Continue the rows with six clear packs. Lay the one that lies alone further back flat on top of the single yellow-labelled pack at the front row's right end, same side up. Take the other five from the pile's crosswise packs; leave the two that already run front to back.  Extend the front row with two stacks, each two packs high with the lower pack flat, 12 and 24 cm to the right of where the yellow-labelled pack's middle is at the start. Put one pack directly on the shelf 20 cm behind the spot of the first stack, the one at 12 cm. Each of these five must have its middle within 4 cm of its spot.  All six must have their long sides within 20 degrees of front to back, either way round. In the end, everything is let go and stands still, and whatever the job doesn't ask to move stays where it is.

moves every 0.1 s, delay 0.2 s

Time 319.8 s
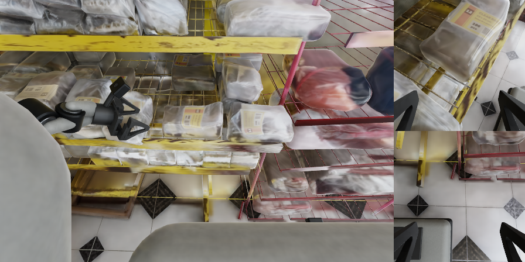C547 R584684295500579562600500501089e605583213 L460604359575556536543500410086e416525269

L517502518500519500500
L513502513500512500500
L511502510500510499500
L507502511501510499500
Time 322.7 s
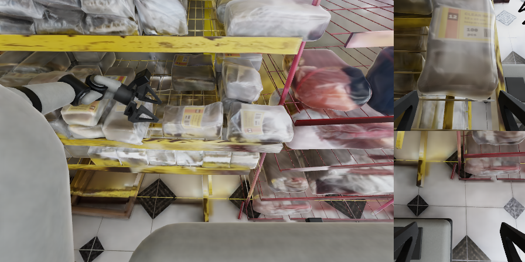C547 R584684295500579562600500501089e605583213 L468610373578562502502500400086e429540291

L510510501500501518500
L511513500500502514500
L512514500500502511500
L511515500500500507500
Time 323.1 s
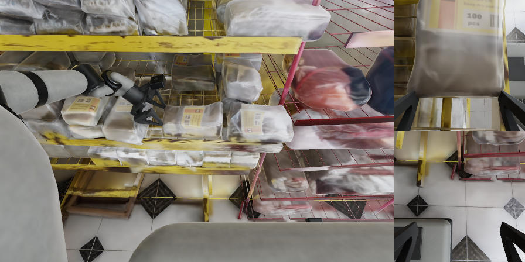C547 R584684295500579562600500501089e605583213 L472614373563578500500500400086e431535292

L511513498499500503500
L508508499500500501496
L504506499
L502506498499500501476
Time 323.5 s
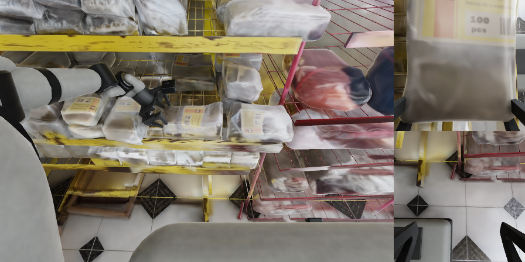C547 R584684295500579562600500501089e605583213 L476618374559581501500501400085e433535294

L503505497499500501479
L503505497499500501467
L502504497499500501474
L502504497499500501460
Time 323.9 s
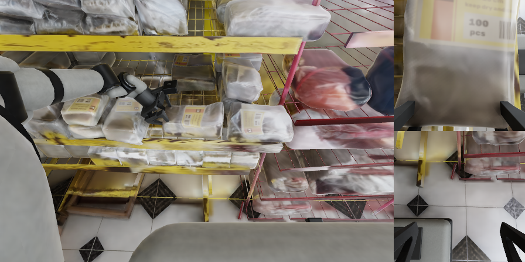C547 R584684295500579562600500501089e605583213 L476618374559581501500501400064e434536294

L501504497499500501460
L501504497499501501460
L501504497499501501460
L501504497
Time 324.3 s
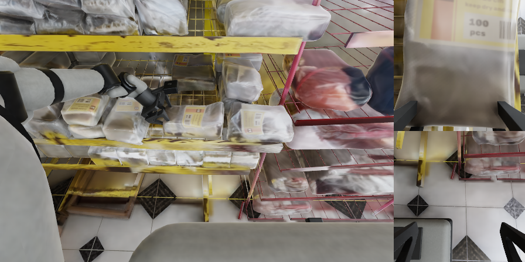C547 R584684295500579562600500501089e605583213 L476618374559581501500501400062e434536294

L500500497499500500490
L498496497499500499490
L497488498499500497490
L496481499499500495490
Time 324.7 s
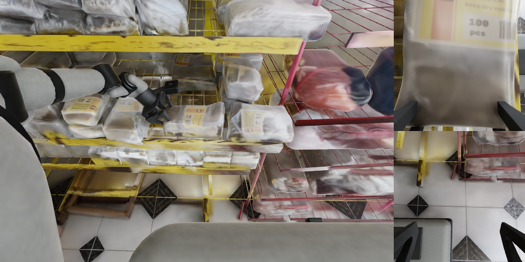C547 R584684295500579562600500501089e605583213 L477618374559581501500501400062e434535294

L496478501500500494490
L496479501501500495490
L500483502501500496490
L501486504501500497490
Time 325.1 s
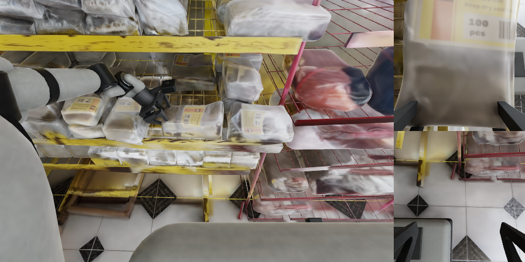C547 R584684294500579562600500501089e605583213 L476616371561579498499498400062e432535293

L502487506
L501487507502500498490
L500487507503499498490
L500487507503499498490
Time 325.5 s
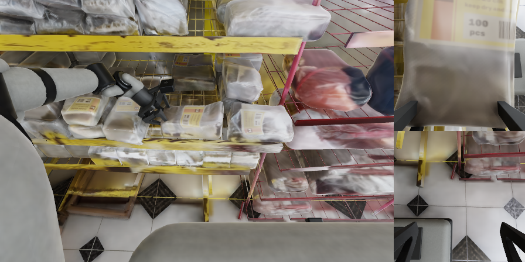C547 R584684295500579562600500501089e605583213 L475616370562579497499497400062e432535293

L501488506
L501490505
L501494503
L501498501
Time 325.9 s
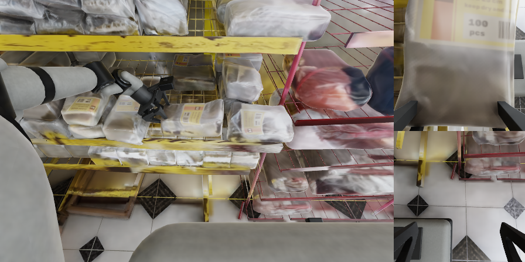C547 R584684295500579562600500501089e605583213 L476613372563578499499499400062e432534292

hold
hold
L500494499500497500490
L499490498500495499490
L497481495500489500490
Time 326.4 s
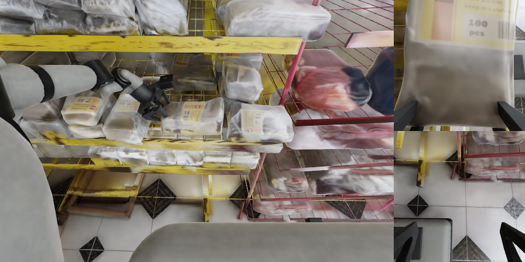C547 R584684295500579562600500501089e605583213 L476612372564577500500500400062e431532291

L494476494499484500490
L490472492499481500490
L486474494500480500490
L479484491500480501490
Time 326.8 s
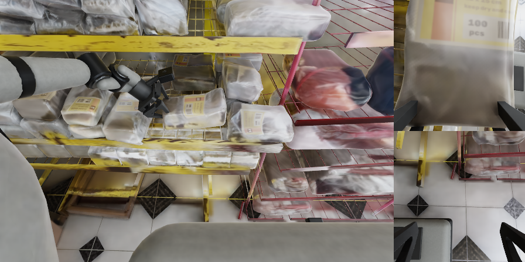C547 R584684295500579562600500501089e605583213 L477603370565575512520499402062e427526285

L475493491500480501490
L471500490499479501490
L470501490499479501490
L471500490499480502490
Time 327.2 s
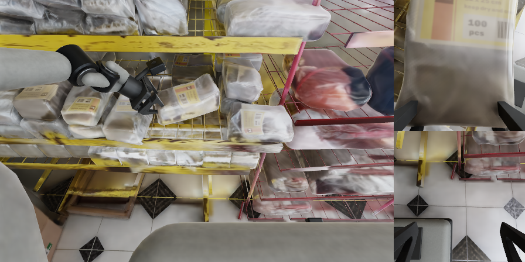C547 R584684295500579562600500501089e605583213 L470598367559575530546499411062e422519276

L472499490499480502490
L472499490499480501490
L472500490499480501490
L471501490499480501490
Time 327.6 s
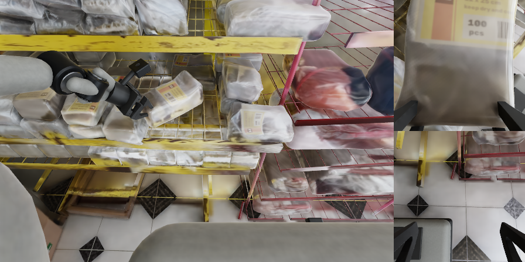C547 R584684294500579562600500501089e605583213 L460598364548575545569499428062e419516269

L472500490499481501490
L474499491499481501490
L475498492499480502490
L476498493500480501490
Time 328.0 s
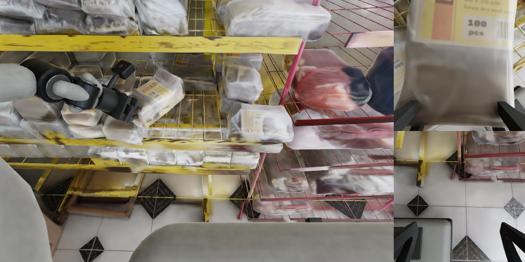C547 R584684294500579562600500501089e605583213 L450597361534575556587499450062e417514263

L477497493500481501490
L477498493499482501490
L479500494499483501490
L488501496500490501490
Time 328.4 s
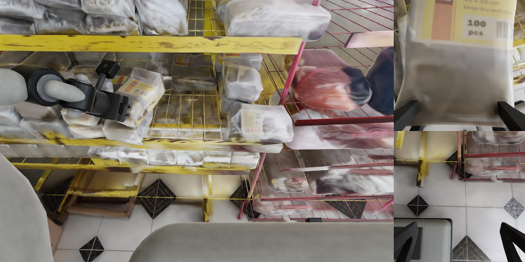C547 R584684294500579562600500501089e605583213 L442595359516576563597499476062e416513260

L492506496499494501490
L493511496498494501490
L494513497498496501490
L497512498
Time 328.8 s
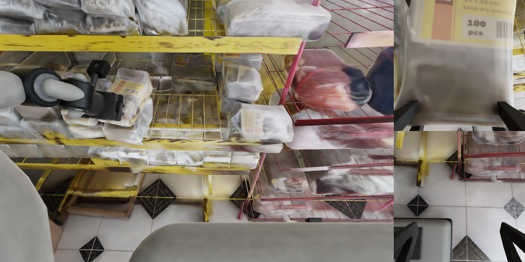C547 R584684294500579562600500501089e605583213 L438596358508576564599499489062e416514259

L498511499498500501490
L498509499
L498509499
L498509499
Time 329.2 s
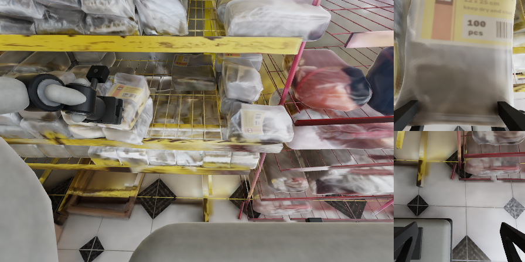C547 R584684294500579562600500501089e605583213 L437599358507577563600499490062e416515260

L497507498499501501514e504496504
L497507495498501501508e505494502
L498503497499501501519
L500503498499501501512
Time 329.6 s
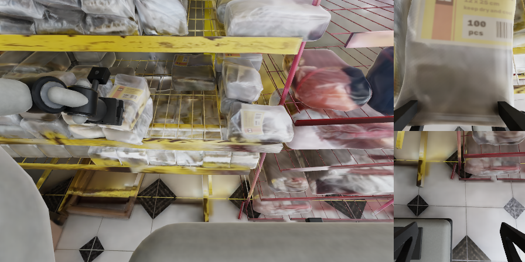C547 R584684294500579562600500501089e605583213 L437600357506578563600500491069e416514261

L499506496498501501508
L499508495
L499508496
L499508496
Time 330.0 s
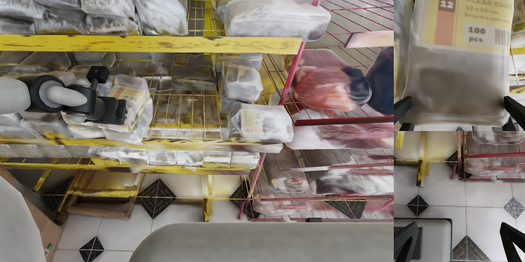C547 R584684294500579562600500501089e605583213 L437599358506577564600500490080e417513261

L499506496
L499505496
L499504497
L499502498
hold
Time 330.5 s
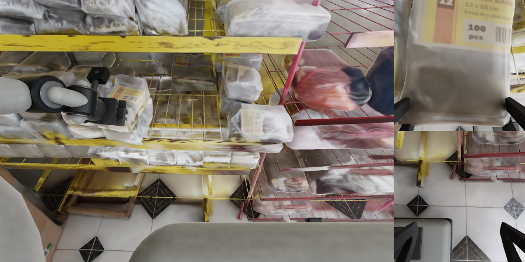C547 R584684295500579562600500501089e605583213 L437600358506577563600500490080e417513261

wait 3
L500497497
L499495493501500499500
L499488485504500499500
L496480479507499500500
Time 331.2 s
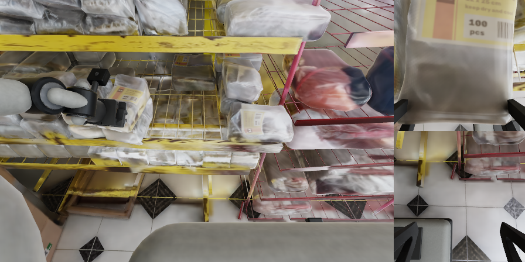C547 R584684294500579562600500501089e605583213 L438601356507578562599499489080e417513259

L494475477509498500507
L493473477509498499507
L493478482508499499507
L494481489507499500500
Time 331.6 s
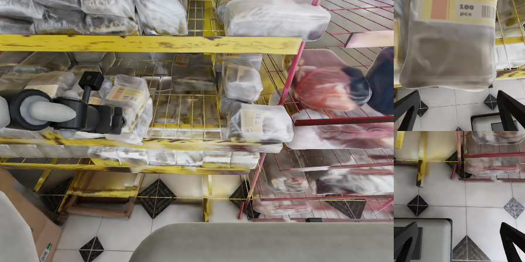C547 R584684294500579562600500501089e605583213 L437595346508573568599499489086e416510249

L497488496504499500500
L500492500
L499494502
L499494502
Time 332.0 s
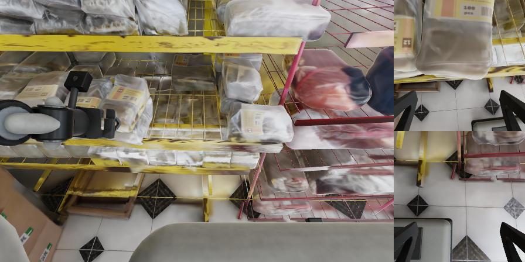C547 R584684294500579562600500501089e605583213 L436592343508569572599500489088e416508242

L499494502
L499495502
L500496502
L500497501
L500497501
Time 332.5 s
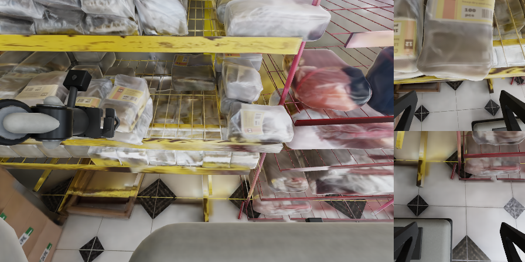C547 R584684294500579562600500501089e605583213 L436591343508569572599500490088e416508242

L500498501
hold
hold
hold
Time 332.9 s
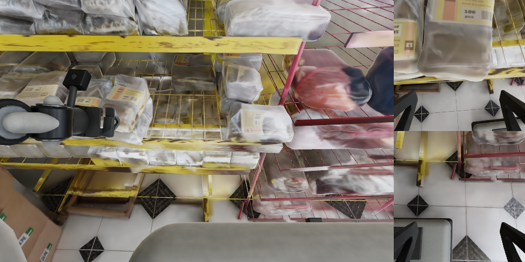C547 R584684294500579562600500501089e605583213 L436591343508569572599500490088e417508242

hold
hold
hold
hold
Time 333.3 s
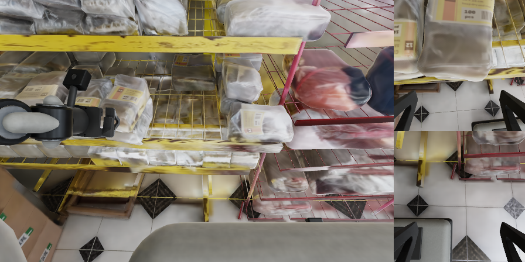C547 R584684294500579562600500501089e605583213 L436591343508569572599500490088e417508242

hold
hold
hold
hold
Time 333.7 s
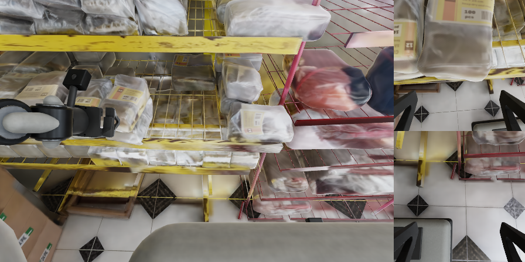C547 R584684294500579562600500501089e605583213 L436591343508569572599500490088e417508242

hold
hold
hold
hold
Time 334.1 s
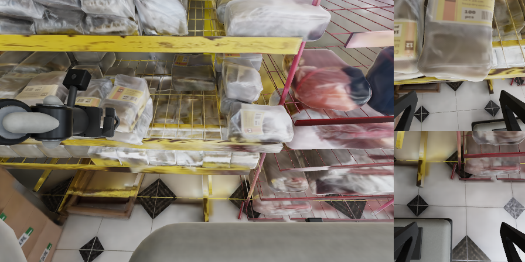C547 R584684294500579562600500501089e605583213 L436591343508569572599500490088e417508242

done
